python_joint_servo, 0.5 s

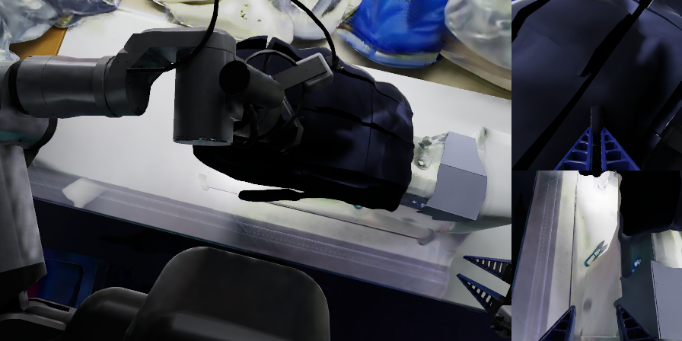R joints 66 -89 -39 -98 17 -63 -63, 255 -385 250, 35 74 -57, 85 1 53, 35. L joints -101 52 -60 -105 90 76 59, 405 -31 363, 32 -40 -86, -77 -64 1, 9. Camera 121 -33 1070, 26 6 -96, 23 -97 1
right.servo_j([1.146, -1.561, -0.686, -1.710, 0.299, -1.092, -1.103])
right.gripper.move(0.035)
left.servo_j([-1.770, 0.914, -1.043, -1.832, 1.570, 1.318, 1.025])
left.gripper.move(0.009)

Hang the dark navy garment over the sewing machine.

left.servo_j([-1.762, 0.916, -1.056, -1.825, 1.561, 1.323, 1.028])
left.gripper.move(0.000)
